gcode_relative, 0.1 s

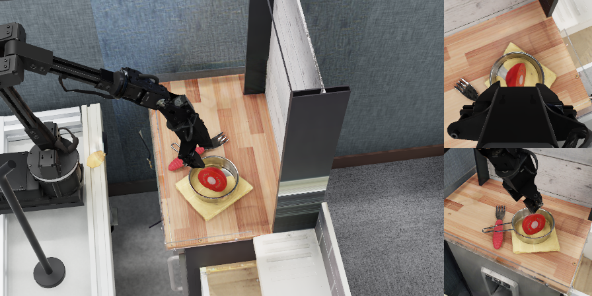R 274 -25 119, 39 -14 -91, -36 -93 -1, 40. Camera 228 -722 1176, 7 55 -83, 99 -12 0

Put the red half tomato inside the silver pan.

M2
